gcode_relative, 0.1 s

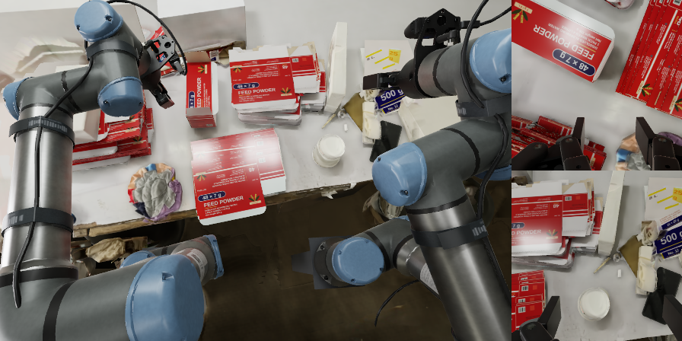R 374 -334 437, 51 2 -86, 0 -100 -3, 87. L 472 211 290, 14 -9 -99, -88 -46 -8, 48. Camera 6 -18 979, 32 -2 -95, -6 -100 0

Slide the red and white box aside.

T2 G91 G1 X9.8 Y-13.1 Z-16.8 A1.6 B1.5 C-6.3 S47.6
